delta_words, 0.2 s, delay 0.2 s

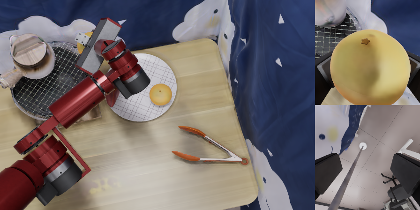R 457 1053 269, 0 100 -1, 75 0 66, 78. L -194 1001 552, -35 80 49, 48 -29 83, 67. Camera 1259, 0 94 35, 100 0 0

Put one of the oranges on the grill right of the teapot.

L left 68 down 58 near 1 cw 11 tipleft 28 close 4
